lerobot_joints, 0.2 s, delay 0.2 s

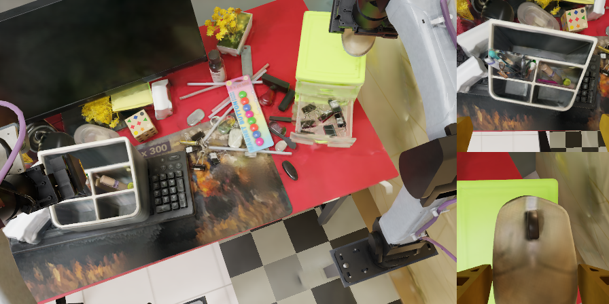R joints -6 101 113 -79 9 21, 386 -319 277, 37 -19 -91, -49 -87 -1, 61. L joints 14 78 98 -83 7 11, 278 298 312, 46 -1 -89, 1 -100 2, 93. Camera 0 3 865, 37 -2 -93, -32 -94 -11
{"right_j1.pos": -6.1, "right_j2.pos": 101.1, "right_j3.pos": 113.0, "right_j4.pos": -78.8, "right_j5.pos": 8.7, "right_j6.pos": 20.9, "right_grip.pos": 65, "left_j1.pos": 13.8, "left_j2.pos": 78.1, "left_j3.pos": 97.5, "left_j4.pos": -83.0, "left_j5.pos": 6.9, "left_j6.pos": 11.4, "left_grip.pos": 100}

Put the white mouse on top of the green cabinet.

{"right_j1.pos": -7.8, "right_j2.pos": 103.8, "right_j3.pos": 108.8, "right_j4.pos": -72.6, "right_j5.pos": 7.2, "right_j6.pos": 18.3, "right_grip.pos": 22, "left_j1.pos": 13.8, "left_j2.pos": 78.1, "left_j3.pos": 97.5, "left_j4.pos": -83.0, "left_j5.pos": 6.9, "left_j6.pos": 11.4, "left_grip.pos": 100}
